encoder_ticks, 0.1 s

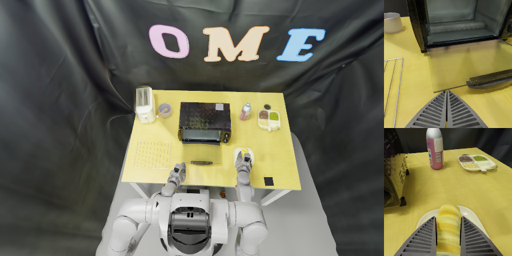R joints -101 -4 7 -123 16 -38 -14, 471 -348 54, 77 -21 -60, -26 -96 0, 45. L joints 106 21 23 -128 -14 33 19, 389 70 38, 75 -21 -62, -26 -97 1, 0. Camera -118 -12 1451, 49 2 -87, 3 -100 -1
896,1999,2126,652,2226,1619,1885,45,3258,2289,2308,595,1885,2428,2265,0

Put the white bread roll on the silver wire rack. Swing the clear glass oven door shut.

890,2002,2134,582,2237,1557,1871,39,3243,2279,2297,514,1869,2519,2279,0
